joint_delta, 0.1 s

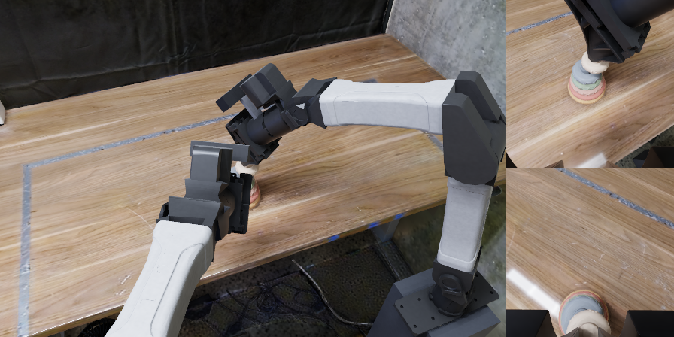R joints 35 103 83 -28 1 1, 381 13 128, 56 37 -74, 56 -83 1, 18. L joints -30 57 44 -29 0 0, 242 111 139, 65 -37 -67, -50 -87 0, 46. Camera -200 230 746, 65 -25 -72, -37 -93 0

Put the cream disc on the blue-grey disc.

R508505503523491492482 L500500500500500500501
